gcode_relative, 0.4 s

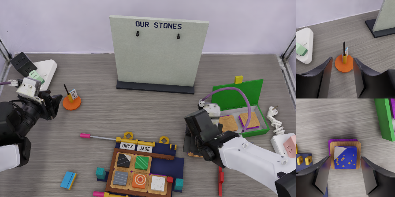R 338 -169 33, 57 -7 -82, -14 -99 -1, 55. L 468 299 140, 93 -34 -11, -35 -94 -1, 35. Camera -11 2 861, 54 -1 -84, -1 -100 1

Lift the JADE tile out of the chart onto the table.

T1 G91 G1 X-1.1 Y-0.8 Z25.2 A0.0 B0.0 C0.0 S55.5
T2 G91 G1 X0.0 Y0.0 Z0.0 A0.0 B0.0 C0.0 S35.8
